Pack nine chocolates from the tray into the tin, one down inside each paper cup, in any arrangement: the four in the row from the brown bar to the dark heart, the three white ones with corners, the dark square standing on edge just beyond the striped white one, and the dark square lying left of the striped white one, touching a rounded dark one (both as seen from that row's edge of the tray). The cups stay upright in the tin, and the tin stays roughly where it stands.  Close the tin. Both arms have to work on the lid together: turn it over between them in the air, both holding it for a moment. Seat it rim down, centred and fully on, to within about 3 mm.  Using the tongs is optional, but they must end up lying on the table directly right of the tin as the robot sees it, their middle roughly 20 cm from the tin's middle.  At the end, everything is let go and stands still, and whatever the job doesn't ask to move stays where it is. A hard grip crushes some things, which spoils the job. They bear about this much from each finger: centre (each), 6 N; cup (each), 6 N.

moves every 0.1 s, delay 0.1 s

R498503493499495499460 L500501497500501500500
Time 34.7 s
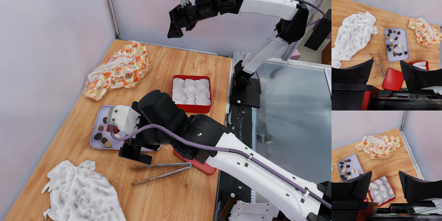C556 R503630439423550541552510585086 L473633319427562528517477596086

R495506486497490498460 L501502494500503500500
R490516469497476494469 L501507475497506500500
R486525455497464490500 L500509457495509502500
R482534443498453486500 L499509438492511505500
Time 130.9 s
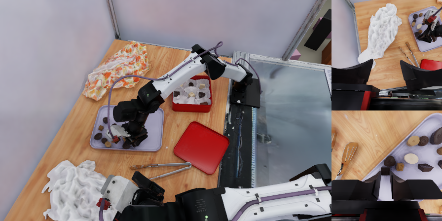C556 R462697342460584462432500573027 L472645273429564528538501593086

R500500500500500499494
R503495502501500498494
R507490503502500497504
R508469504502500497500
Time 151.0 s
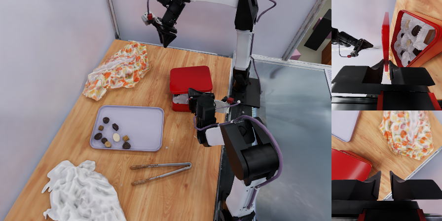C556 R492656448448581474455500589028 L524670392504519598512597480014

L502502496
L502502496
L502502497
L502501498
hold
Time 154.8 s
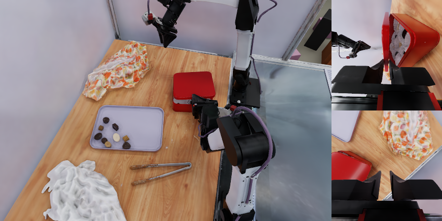C556 R492656448448581474455500589028 L529678390503517598508598482014

L503501499501502504490
L503503499501503507490
L503505499501503509490
L503504500501503507490
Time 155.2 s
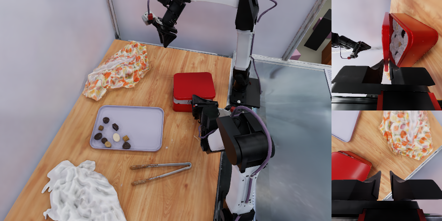C556 R492656448448581474455500589028 L529679389504517598504598483014

L503503500501502505490
L502501497500502502490
L501499494
L499498492501502501490
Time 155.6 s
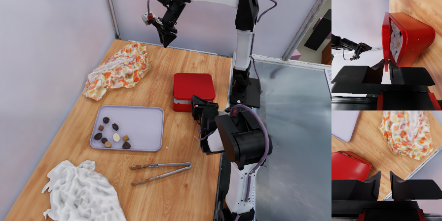C556 R492656448448581474455500589028 L529680389504517599499599483014

L498497491502502501490
L498499492504502500490
L498501494505502500490
L497504496504502499490
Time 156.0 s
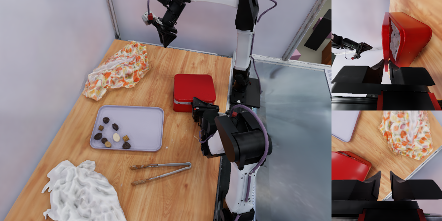C556 R492656448448581474455500589028 L529680387504515599498599485014

L497505497503502499490
L497503498
L498502498
L498501499
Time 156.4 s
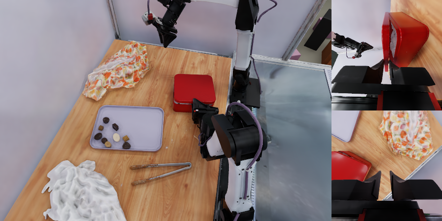C556 R492656448448581474455500589028 L529681386504512599498599488014

L498501499
L498501499
L498501499
L498501499
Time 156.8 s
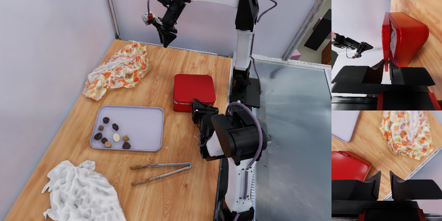C556 R492656448448581474455500589028 L529682386505512599498599488014

hold
L499501498500500499514
L500501496499500499507
L500501490499500499506
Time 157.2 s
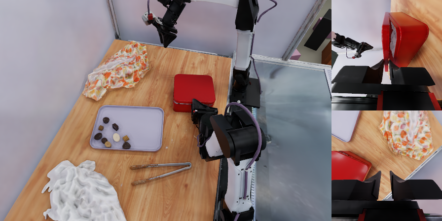C556 R492656448448581474455500589028 L529682386506512599498599488019

L499501486498499500500
L497501482497499500500
L497501480495499500500
L496489478493499500500
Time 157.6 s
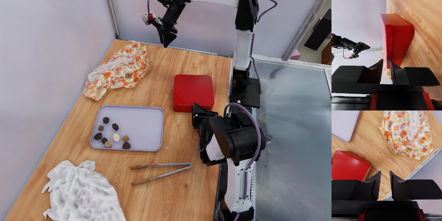C556 R492656448448581474455500589028 L529686381507516598499599484020

L496481476490499501500
L497477474486499502500
L497481473483499502500
L498494478483499502500
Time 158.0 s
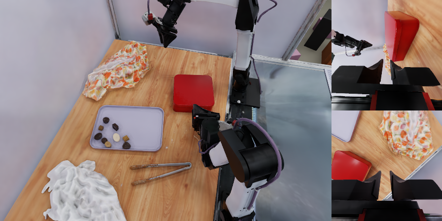C556 R492656448448581474455500589028 L528676375506519598499598481020

L499507483484500501500
L499517489486500500500
L499517493489500500500
L499508496494500501500
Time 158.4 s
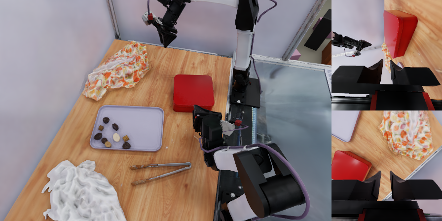C556 R492656448448581474455500589028 L528674370506529596499596471020

L499501498497500501500
L499498499
L498497499
L498496500
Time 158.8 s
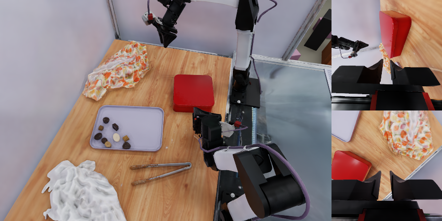C556 R492656448448581474455500589028 L528676370506532594499595468020

L498495501
L499496502
L499496503
L499496503
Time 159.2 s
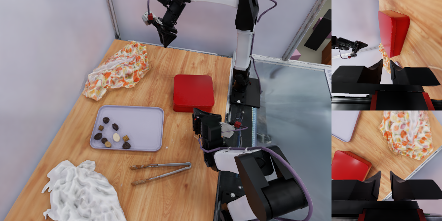C556 R492656448448581474455500589028 L528676369506534594498594466020

L499495503
L499497502
hold
hold
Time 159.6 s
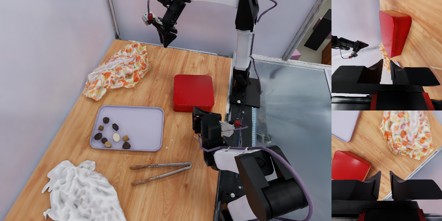C556 R492656448448581474455500589028 L528675370506533594498594467020

hold
hold
L500499499499499500529
L500498498497499500529
R498500500 L492483495496496497521
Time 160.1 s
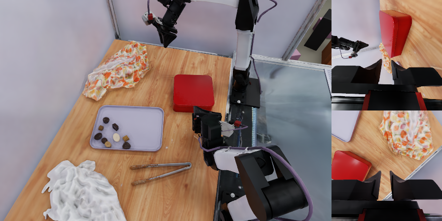C556 R492656448448581474455500589028 L528675370506533594498594467038

R497500500500501501500 L485469493496494495500
R497501482501502503528 L461468484494485487500
R497502466501504505528 L440479474491476479500
R499502438501506507521 L424502459488468469500
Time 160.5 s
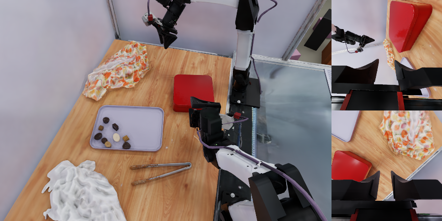C556 R493658446449582473455502590045 L520660369498529596502596471049

R497492423502508511500 L422517449488464462500
R495488416501511514500 L428521438491462458500
R493489416500514514500 L434515433496461457500
R492493418498517513500 L444509427501460458500
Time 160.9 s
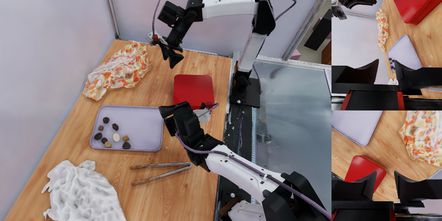C556 R498661419448581472453501588056 L492658354471539587539588474049

R491496418497519513500 L452505424504460459500
R491495418497520513500 L465504421508460459500
R491494417496520514500 L473504419511459459500
R490491417495520515500 L485502418514458460500
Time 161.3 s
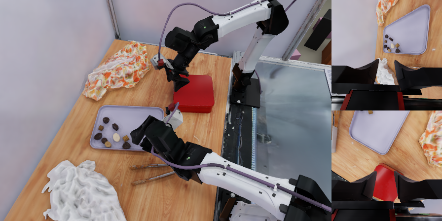C556 R502664389444579473457500590056 L472655329448547572570571504049

R490494417494521514500 L493501418516457461500
R489501416494521512500 L503499420519457463500
R488499413494521513500 L510497422521456464500
R484499408492520516500 L519496427524457467500
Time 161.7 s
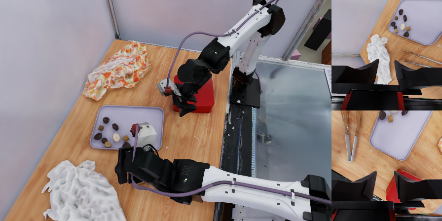C556 R507669361439576477462498593056 L464650301433554551575546548049

R484503405491519517500 L525494433526457469500
R486515408490518516500 L528496448524463475500
R488523412490517514500 L527496461522468479500
R488522432490515513500 L521500480517479484500
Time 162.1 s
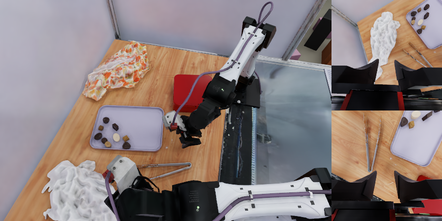C556 R509678331433572481469496595056 L467645277427560531551519584049

R487516449490514512500 L515502492514487489500
R485502471491512511500 L510505501510494492500
R483492483492510510500 L508506504507498494500
R484485488492508509500 L506505505506499495500
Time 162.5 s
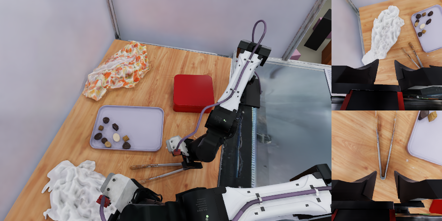C556 R510689318430570485475497597056 L471644272427563526538507592049

R485483489493506509500 L505504505505500496500
R486484490494506508500 L504503504504500497500
R487485490495505508500 L503503504504500497500
R487485491495505508500 L502503504503500498500
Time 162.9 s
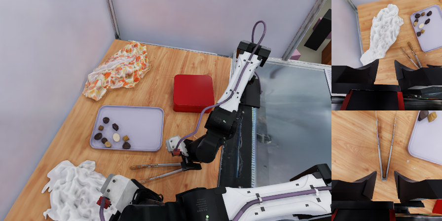C556 R509689318429569484477499597056 L471644272428564527538504592049

R487485491495505508500 L501502503503500498500
R489487492496505507500 L501502502
R493492495497504505500
R497497498499502503500
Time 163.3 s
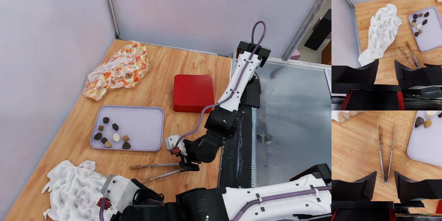C556 R506685316425564484481501598056 L472644273429564528538501592049

hold
R501502501
R502504501
R502504501
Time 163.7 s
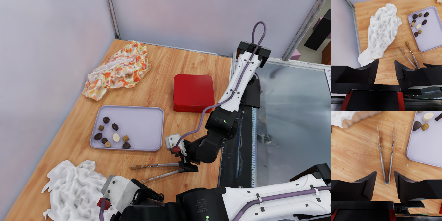C556 R505684315423562485482502598056 L472644273429564529538501592049

R502504501
R502503501
R502502501
R502502501
R502502501
R502502502
R501502502
R501502502
R501502502
R501502501
R501502501
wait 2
R500505500
R499509499499499500500
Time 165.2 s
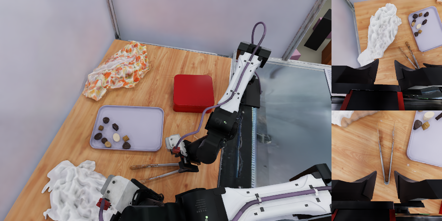C556 R506685315423563485482501598056 L472645273429565529538501592049

R498519499
R496528499
R495530499
R494529500
